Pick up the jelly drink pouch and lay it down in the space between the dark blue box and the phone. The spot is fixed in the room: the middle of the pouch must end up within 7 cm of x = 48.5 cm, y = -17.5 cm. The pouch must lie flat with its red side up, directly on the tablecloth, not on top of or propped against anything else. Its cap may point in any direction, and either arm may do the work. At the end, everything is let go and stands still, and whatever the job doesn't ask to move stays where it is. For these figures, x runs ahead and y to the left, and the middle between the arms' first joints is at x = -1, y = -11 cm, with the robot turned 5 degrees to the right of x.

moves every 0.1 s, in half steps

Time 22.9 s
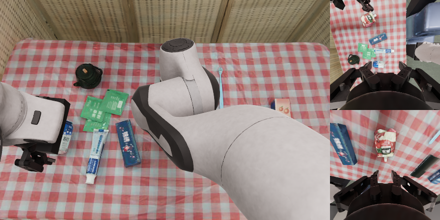C568 R516681301510594469595501533040e540555226 L440633285503600504489504401085e426552163

R506500500
hold
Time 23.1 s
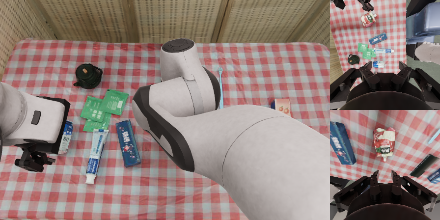C568 R517681301511594468594500533040e540555226 L440633285503600504489504401085e426552163

hold
hold
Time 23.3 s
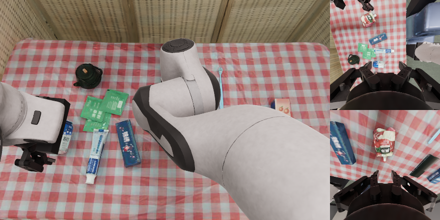C568 R517681301511594468594500533040e540555226 L440633285503600504489504401085e426552163

hold
hold
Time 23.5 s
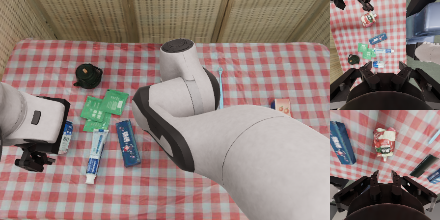C568 R517681301511594468594500533040e540555226 L440633285503600504489504401085e426552163

hold
hold
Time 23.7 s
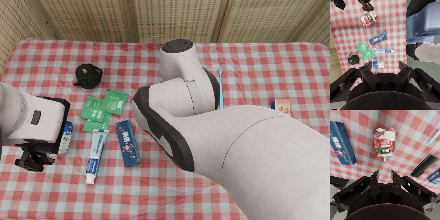C568 R517681301511594468594500533040e540555226 L440633285503600504489504401085e426552163

hold
hold
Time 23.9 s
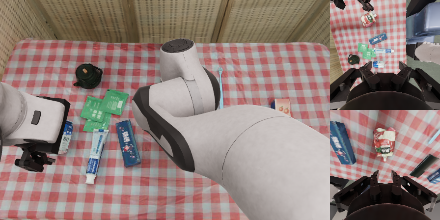C568 R517681301511594468594500533040e540555226 L440633285503600504489504401085e426552163

hold
hold
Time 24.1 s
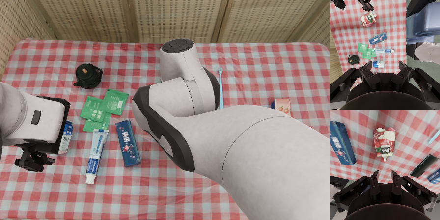C568 R517681301511594468594500533040e540555226 L440633285503600504489504401085e426552163

hold
hold
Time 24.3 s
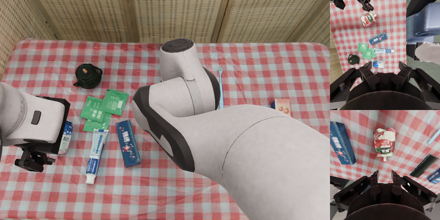C568 R517681301511594469594500533040e540555226 L440633285503600504489504401085e426552163

hold
hold
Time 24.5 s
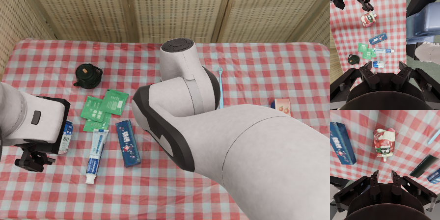C568 R516681301511594469594500533040e540555226 L440633285503600504489504401085e426552163

done
